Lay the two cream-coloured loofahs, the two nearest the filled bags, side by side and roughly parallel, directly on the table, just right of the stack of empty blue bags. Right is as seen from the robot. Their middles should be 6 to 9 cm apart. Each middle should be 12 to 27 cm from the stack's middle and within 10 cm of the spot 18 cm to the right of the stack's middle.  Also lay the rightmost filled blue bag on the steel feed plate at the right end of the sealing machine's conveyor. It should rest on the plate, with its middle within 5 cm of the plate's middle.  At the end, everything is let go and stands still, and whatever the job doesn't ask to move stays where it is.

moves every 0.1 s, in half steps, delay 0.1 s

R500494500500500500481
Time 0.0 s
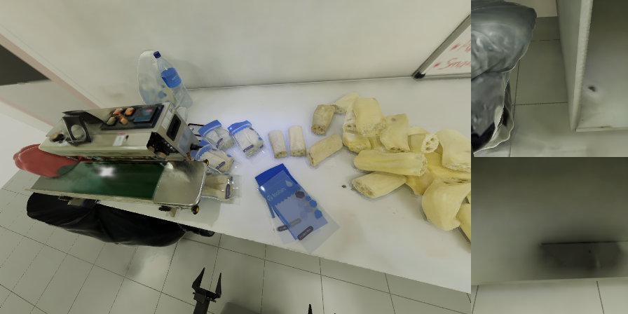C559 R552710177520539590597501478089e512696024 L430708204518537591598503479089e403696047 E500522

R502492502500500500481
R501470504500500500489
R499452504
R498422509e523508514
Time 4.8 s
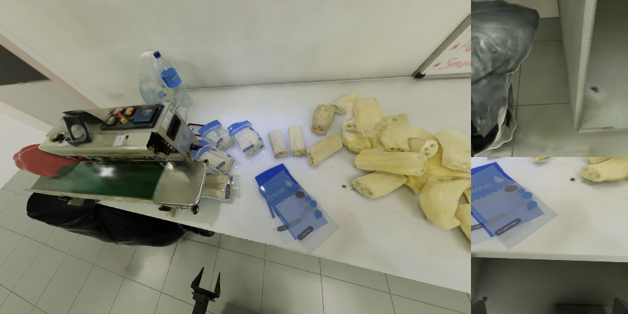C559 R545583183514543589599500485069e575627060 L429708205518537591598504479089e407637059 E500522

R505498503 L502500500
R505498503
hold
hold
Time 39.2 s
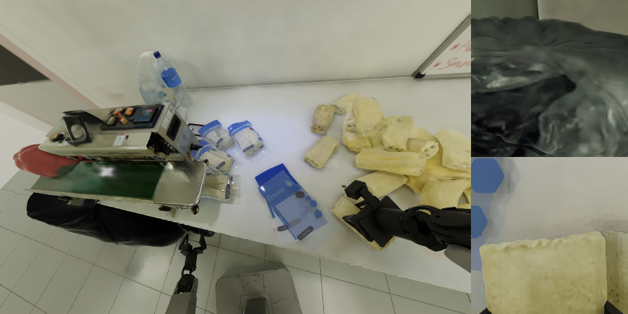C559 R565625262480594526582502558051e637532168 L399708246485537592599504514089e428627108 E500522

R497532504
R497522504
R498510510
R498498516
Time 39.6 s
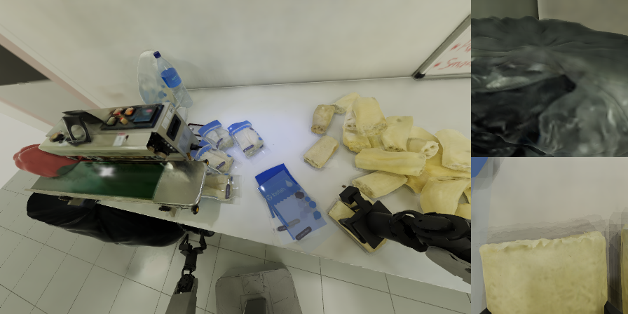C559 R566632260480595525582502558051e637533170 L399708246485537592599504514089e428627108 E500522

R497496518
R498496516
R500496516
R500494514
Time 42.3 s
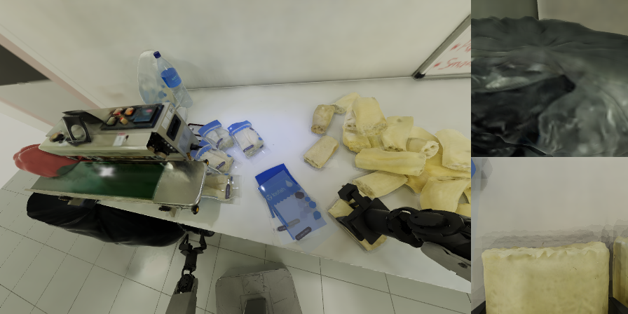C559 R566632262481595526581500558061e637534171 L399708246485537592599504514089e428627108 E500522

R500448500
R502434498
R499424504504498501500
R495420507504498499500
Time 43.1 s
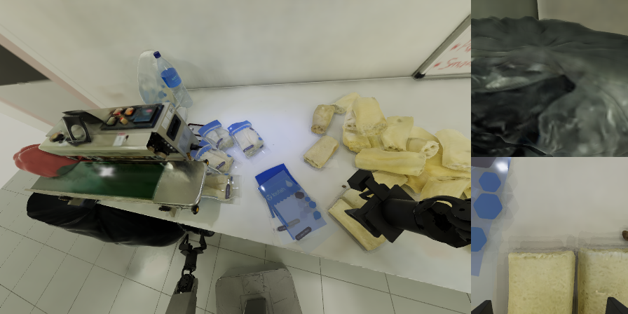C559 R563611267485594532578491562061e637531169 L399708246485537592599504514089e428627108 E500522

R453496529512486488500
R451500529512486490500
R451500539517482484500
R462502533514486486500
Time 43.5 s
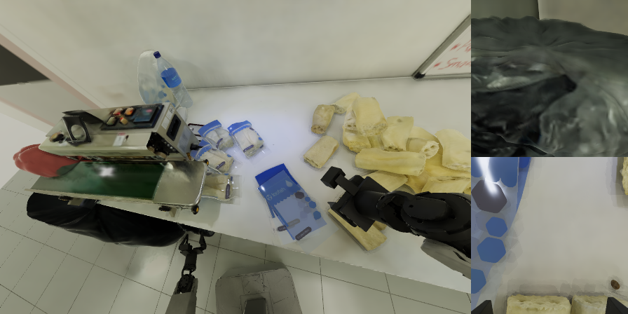C559 R554610274491591541568476569061e634534179 L399708246485537592599504515089e428627108 E500522

R447504530512484488500e480522550
R449506541517480482500e475516559
R461504532514484486500
R450498537514484488500
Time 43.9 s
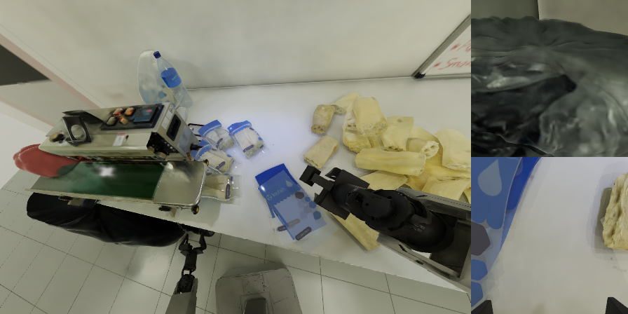C559 R545611282495587550556461573061e631538189 L399708246485537592599504515089e428627108 E500522

R449498545519482485500
R459496540516486486500
R445496540516484488500
R445498544517480484500
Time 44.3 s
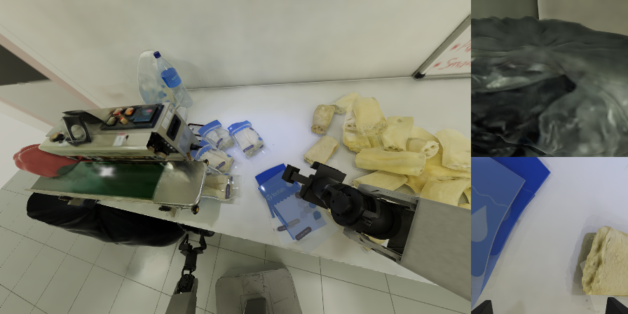C559 R537611289498581558545449573061e626539200 L399708246485537592599504514089e428627108 E500522

R458498536514484486500
R452498535514484486500
R446492548521482483500
R458494538516486488500
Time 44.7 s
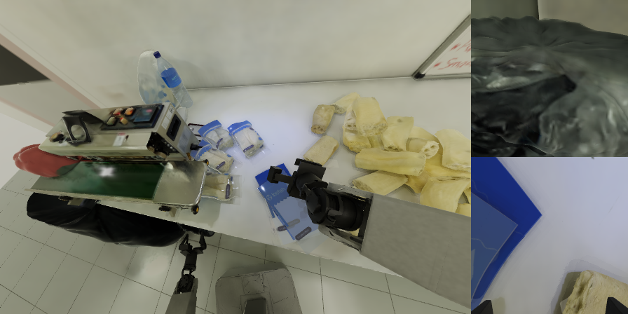C559 R530612296499575566531437571061e620539209 L399708246485537592599504514089e428627108 E500522

R450500535514484488500
R451500539517482484500
R461506532512486486500
R458502526510486489500
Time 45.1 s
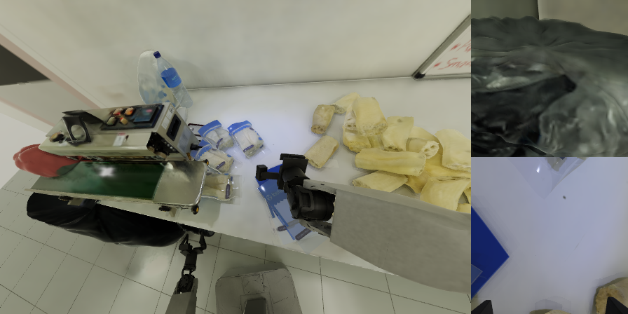C559 R522612304499566575516426566061e613539218 L399708246485537592599504514089e428627108 E500522

R466504525510488489500
R470506522510490489500
R479508517507492491500
R485508506503494494500
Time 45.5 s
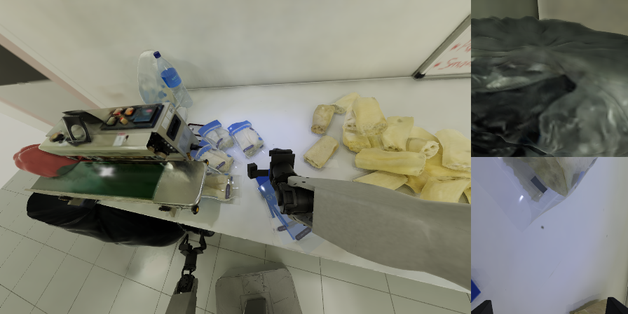C559 R515611310497560580506420560061e609540223 L399708246485537592599504514089e428627108 E500522

R487506504503496496500
R489506506503496496500
R489506508503496494500
R487506508503496494500
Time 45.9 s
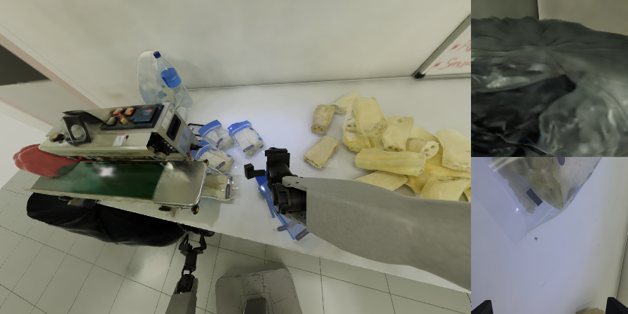C559 R513611312496558581502419558061e607541225 L399708246485537592599504514089e428627108 E500522

R487506506503496496500
R489506504503496496500
R490506502
R494506501
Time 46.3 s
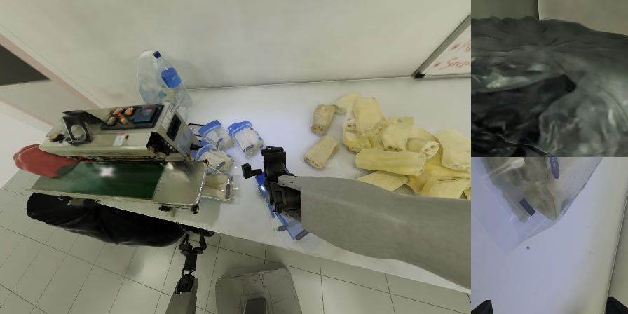C559 R511611314495556583498417556061e605541226 L399708246485537592599504514089e428627108 E500522

R496504497
R501504496
R501504496
R500504498
R501504496
R500502498
hold
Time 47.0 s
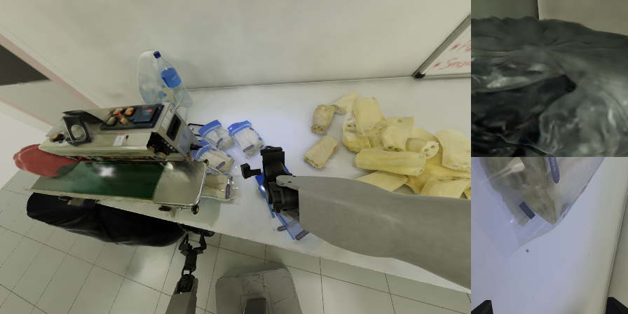C559 R510612314495556583498417556061e604542227 L399708246485537592599504514089e428627108 E500522

hold
hold
R500506502
R499512506
R493532517
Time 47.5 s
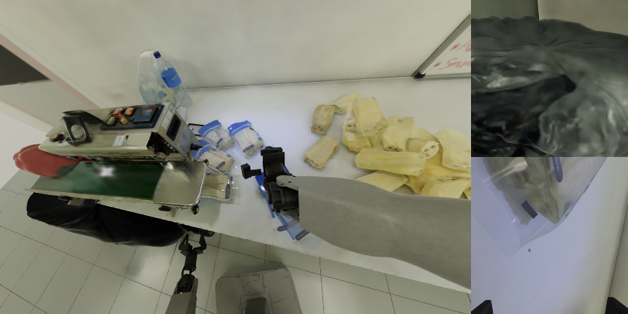C559 R511613314496556582498417556061e604543227 L399708246485537592599504514089e428627108 E500522

R486552526e477556505
R480560535e469572503
R480568539502500498500e465576505
R480564548504500499500e458568508
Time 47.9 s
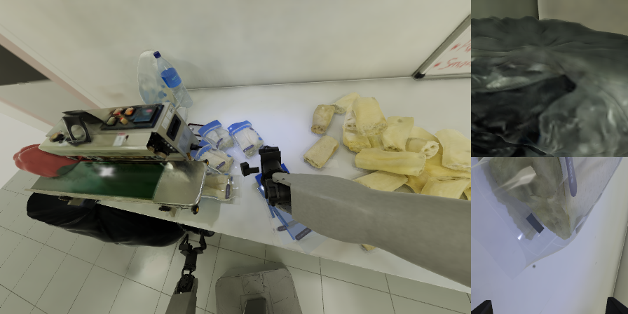C559 R509619320496555583498416555061e600549228 L399708246485537592599504514089e428627108 E500522

R475550547506500499500
R482522526
R479498529508498501500e480534499
R478486537512498502500e480538497
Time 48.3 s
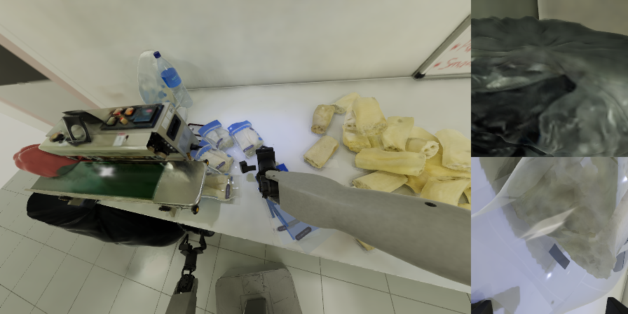C559 R506629327497553585497415553061e594559229 L399708246485537592599504514089e428627108 E500522

R486500536512500502500
R492520511
R489510508502500500500
R487496516506500501500
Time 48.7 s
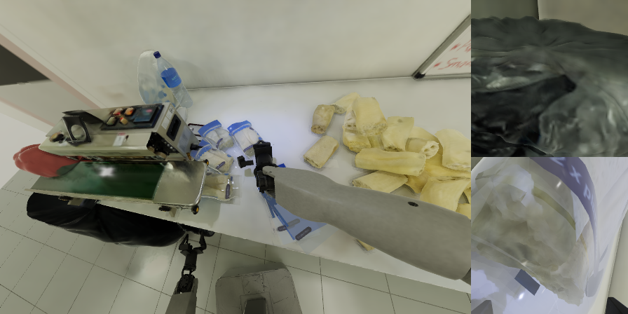C559 R504629333497548588497412548061e591565229 L399708246485537592599504514089e428627108 E500522

R486490522508498501500e486522498
R489490519508498501500e489524494
R492502511
R495510505500500500500
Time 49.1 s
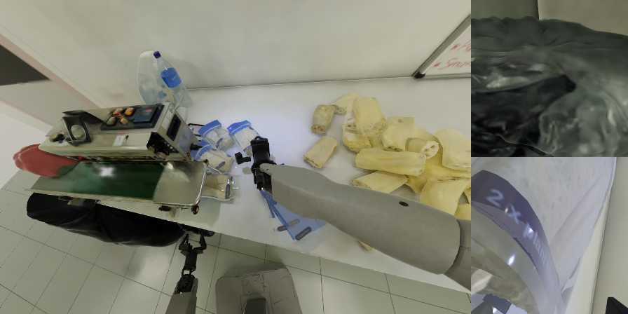C559 R502626337496542590498409542061e589567229 L399708246485537592599504514089e428627108 E500522

R491502509502500500500
R490496511506500501500
R493494509504500501460
R496496501500500502460
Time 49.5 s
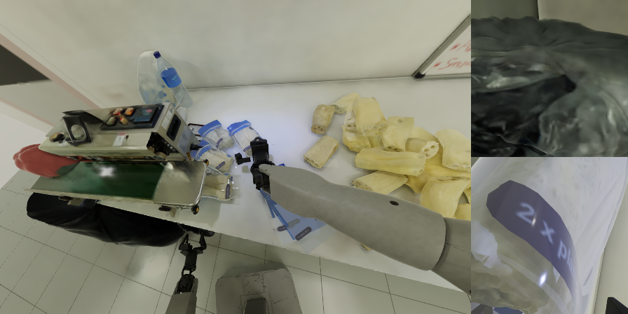C559 R501628338496542591497409542055e587569229 L399708246485537592599504514089e428627108 E500522

R498494502500500502460
R497492504502500500472
R498498500500498500488
R498500500500498500494
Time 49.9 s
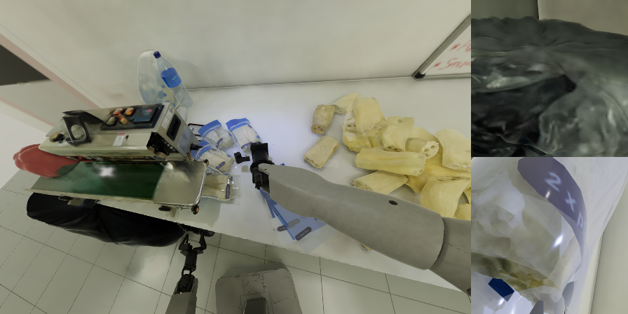C559 R501627339496541591498409541006e587569230 L399708246485537592599504514089e428627108 E500522

R498498500500500500495
R500496500500500500495
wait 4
R500496500
R500492500
R501480496
R503468494
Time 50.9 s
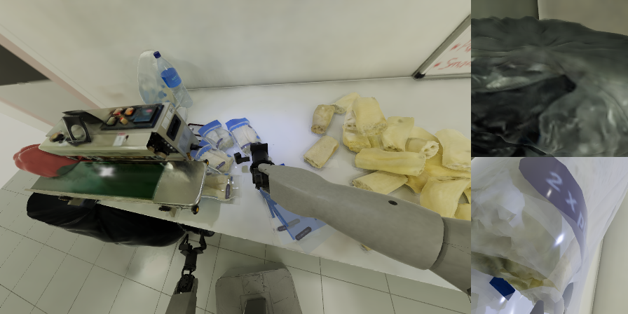C559 R501627338495541591498409541006e587568230 L399708246485537592599504514089e428627108 E500522

R505444495
R511426496
R507410491504500501495e530468492
R502400488504496501495e531466493
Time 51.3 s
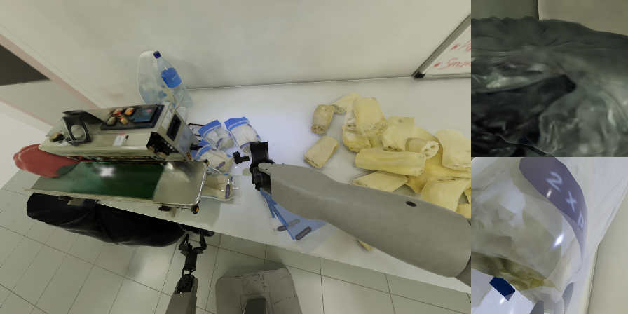C559 R501619335495543590497410543006e590564229 L399708246485537592599504514089e428627108 E500522

R493400479504492501495
R488402472504488501495
R477402466504482501495
R470406459504476501495
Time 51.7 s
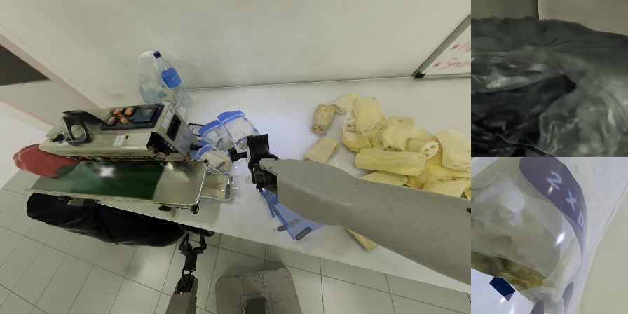C559 R498603330489543590495410543006e596557228 L399708246485537592599504514089e428627108 E500522

R463414454504472501495
R459416451504472501495e529472484
R462426456504476501495e523482485
R466438458504478503495
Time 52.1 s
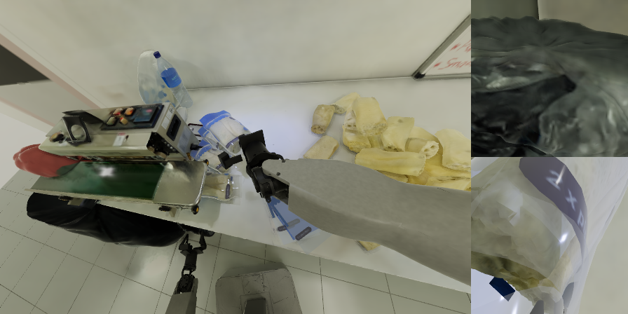C559 R490588321473542586487409540006e602550227 L399708246485537592599504514089e428627108 E500522

R475460468502482500495
R483464477502486500495
R489468490502492500495
R494476497
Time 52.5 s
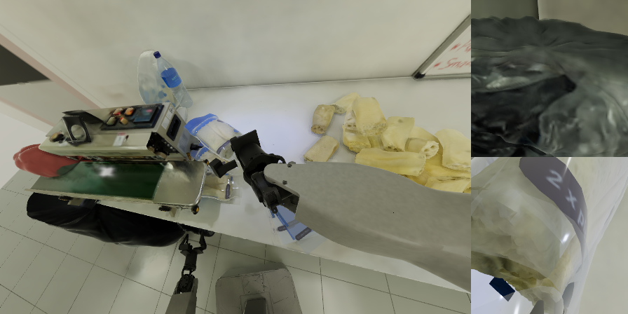C559 R485582314462543582483410539006e604547225 L399708246485537592599504514089e428627108 E500522

R498484500
R498488500e501506496
R500490502e501506496
R500492502
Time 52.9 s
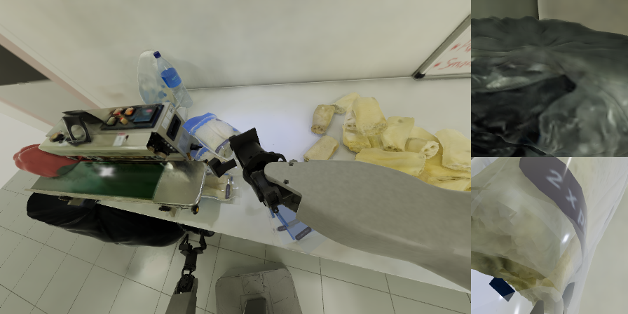C559 R485580314462543582482410539006e604547225 L399708246485537592599504514089e428627108 E500522

R500496500
R500494500
R500494500
R500494500
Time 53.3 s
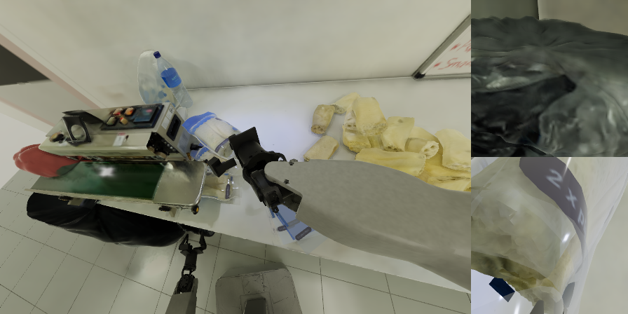C559 R485579314462542582482409538006e604547225 L399708246485537592599504514089e428627108 E500522

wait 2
R498498498
R497498495502498500495
R490498484502494500495
R484496473500490500495
R474496458500484500495
R468496446500480500495
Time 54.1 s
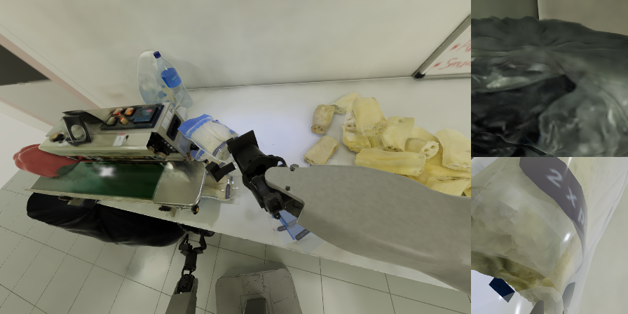C559 R482579310457541581481409536006e605548224 L399708246485537592599504514089e428627108 E500522

R463496440500478500495
R459494439500478500495
R469494455500484500495
R460496459500484500495e493512503
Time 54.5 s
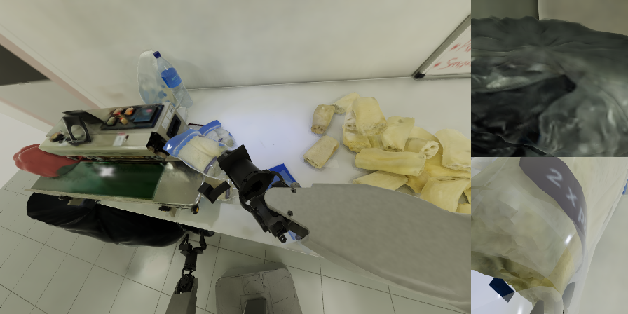C559 R475579299446541574476409533006e606547223 L399708246485537592599504514089e428627108 E500522

R450496460500480500495e487514508
R459500467498484500495
R448506472498484500495
R433504477500480500495
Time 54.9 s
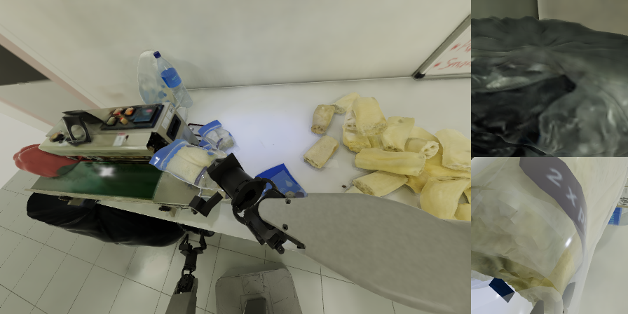C559 R468578293439541568473409530006e605549224 L399708246485537592599504514089e428627108 E500522

R444504483500484500495
R447508492500488500495
R446508498500488500495
R457508501500492498495
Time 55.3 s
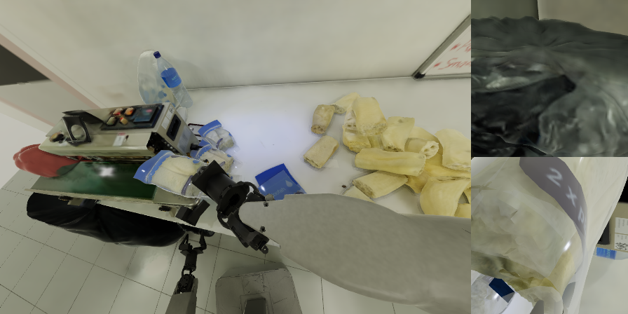C559 R457580289432541561470409527006e600551228 L399708246485537592599504514089e428627109 E500522

R458510498500492500495
R466514499500492500495e476520512
R470516499500494500495e478522509
R482524499
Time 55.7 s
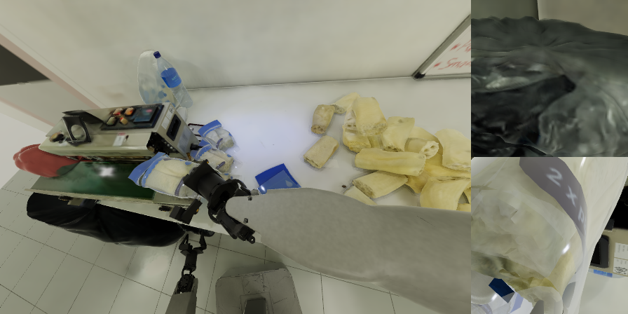C559 R451582289429540557469408525006e595553231 L399708246485537592599504514089e428627109 E500522

R486520498
R490516500500498500495
R492512501
R494514499
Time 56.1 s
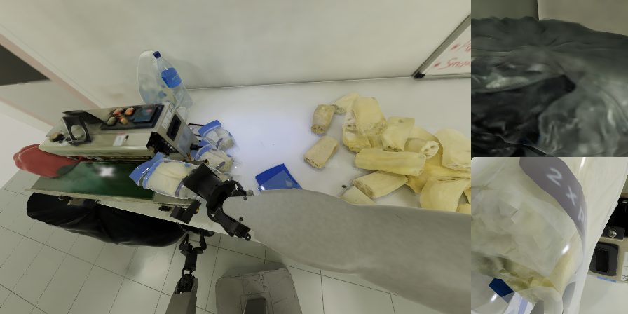C559 R449585290428540557469408525006e593556232 L399708246485537592599504514089e428627109 E500522

R496514499
R496510499
R496508499
R496504499
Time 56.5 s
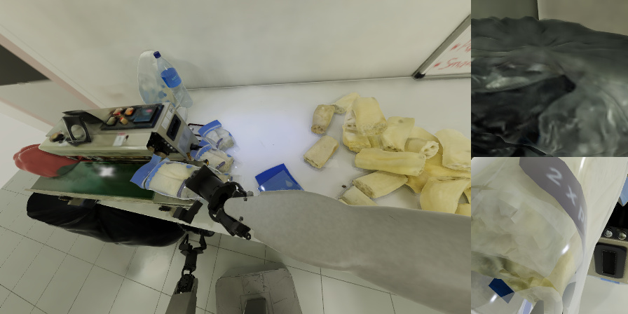C559 R449588290428540557469408525006e593557231 L399708246485537592599504514089e428627109 E500522

R496502499
hold
hold
hold
